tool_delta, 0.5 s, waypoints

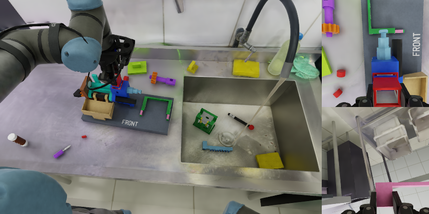R -246 702 -372, -81 51 28, -42 -19 -89, 25. L -187 584 440, 1 100 0, -20 0 -98, 36. Camera 1020, -4 88 48, 100 4 0

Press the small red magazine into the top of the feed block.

R500500500500500500475 L500501506500500500464
